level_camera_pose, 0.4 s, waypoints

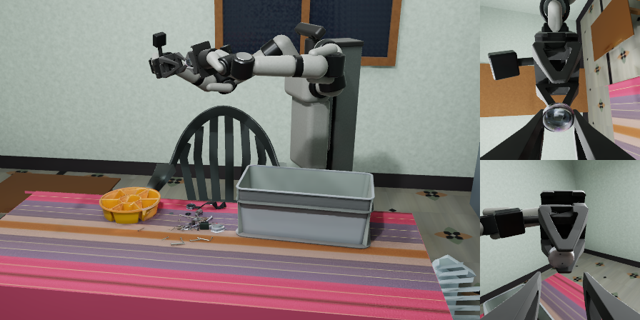R -188 289 1695, 65 -18 -74, -72 15 -68, 37. L -162 279 1661, -65 23 73, 26 96 -7, 25. Camera 829, 0 34 94, 100 0 0
R453572674565482426428515432037 L459570665435523573526596493025

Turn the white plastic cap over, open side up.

R452572675566483426428514432038 L459570665435523573526596493017
